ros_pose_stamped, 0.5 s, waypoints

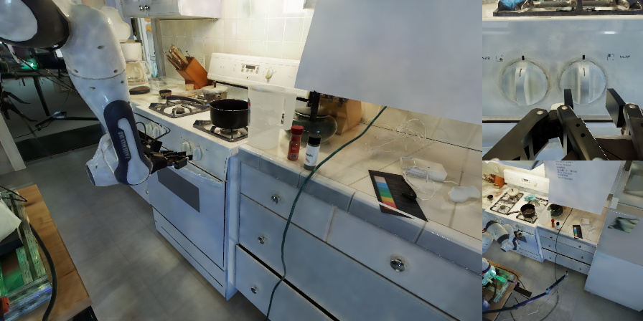R 583 -29 127, 98 3 -18, 3 -100 0, 40. Camera 128 -758 565, 64 60 -48, 70 -72 2
pose: {position: {x: 0.5826, y: -0.0292, z: 0.1270}, orientation: {x: -0.768, y: -0.012, z: -0.641, w: 0.011}}
gripper: {position: 0.0397}

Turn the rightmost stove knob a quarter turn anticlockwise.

pose: {position: {x: 0.6118, y: -0.0285, z: 0.1201}, orientation: {x: -0.767, y: -0.008, z: -0.642, w: 0.005}}
gripper: {position: 0.0400}
